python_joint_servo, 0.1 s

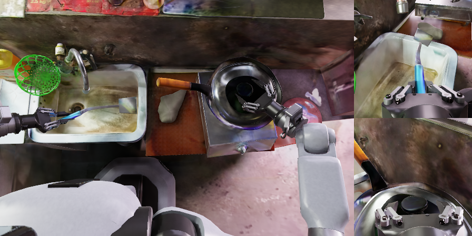R joints -134 19 85 91 52 9 -48, 422 -496 360, 73 46 -50, 63 -74 23, 81. L joints -15 -3 85 -118 -50 5 24, 334 169 257, 25 -70 -67, -92 -38 5, 20. Camera 151 -194 1113, 20 -6 -98, -2 -100 6
right.servo_j([-2.335, 0.327, 1.477, 1.587, 0.901, 0.156, -0.831])
right.gripper.move(0.081)
left.servo_j([-0.270, -0.045, 1.491, -2.053, -0.873, 0.087, 0.425])
left.gripper.move(0.020)

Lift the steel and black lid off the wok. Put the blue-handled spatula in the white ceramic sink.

right.gripper.move(0.082)
left.servo_j([-0.235, -0.044, 1.522, -2.006, -0.854, 0.042, 0.349])
left.gripper.move(0.000)
